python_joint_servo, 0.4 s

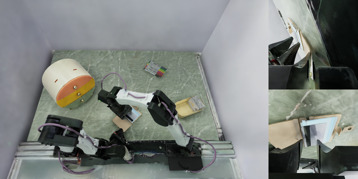R joints 62 128 100 -67 12 15, 199 12 31, 15 -17 -97, 72 -66 23, 33. L joints -98 93 16 27 -45 52, 105 44 11, 64 -55 -54, -39 37 -84, 4. Camera -180 10 948, 52 -4 -85, -1 -100 4
right.servo_j([1.079, 2.227, 1.749, -1.168, 0.215, 0.255])
right.gripper.move(0.033)
left.servo_j([-1.711, 1.624, 0.282, 0.477, -0.791, 0.916])
left.gripper.move(0.004)

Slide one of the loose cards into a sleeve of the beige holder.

right.servo_j([1.086, 2.221, 1.730, -1.146, 0.184, 0.260])
right.gripper.move(0.034)
left.gripper.move(0.000)
